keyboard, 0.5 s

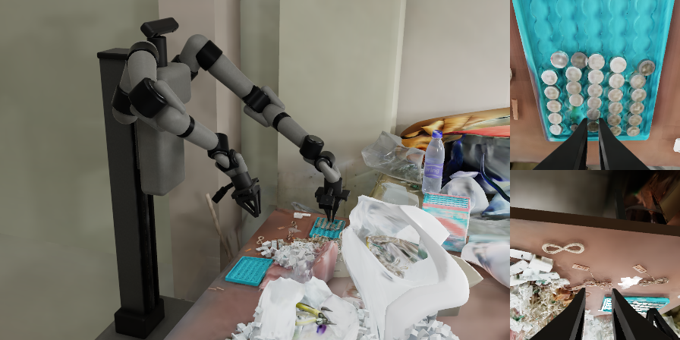R 5 744 1661, 41 91 -10, 25 0 97, 21. L 244 796 1730, 0 100 -1, -95 0 32, 9. Camera 819, 0 34 94, 100 0 0

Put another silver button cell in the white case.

L> a8 r22 w4 e8 x6
